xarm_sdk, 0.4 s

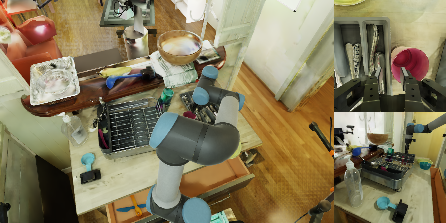R 497 -248 120, 0 12 -99, 0 99 12, 30. Camera -104 169 1069, 55 -22 -80, -36 -93 0
arm.set_servo_cartesian([497.5, -248.4, 120.2, 173.0, 0.2, 179.8])
arm.set_gripper_position(296)

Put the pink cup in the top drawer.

arm.set_servo_cartesian([496.9, -242.0, 78.6, 172.7, 0.0, 179.8])
arm.set_gripper_position(301)
